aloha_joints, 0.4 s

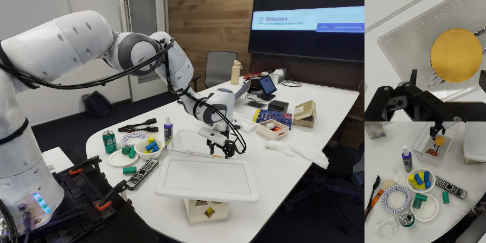R joints -10 69 -3 -73 4 142 -13, 699 -149 42, 0 1 -100, 5 100 1, 83. Camera 0 -570 635, 65 62 -44, 69 -73 -1
[-0.173, 1.205, -0.058, -1.279, 0.076, 2.481, -0.225, 0.94]

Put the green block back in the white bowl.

[-0.158, 1.022, -0.071, -1.410, 0.076, 2.428, -0.201, 0.48]
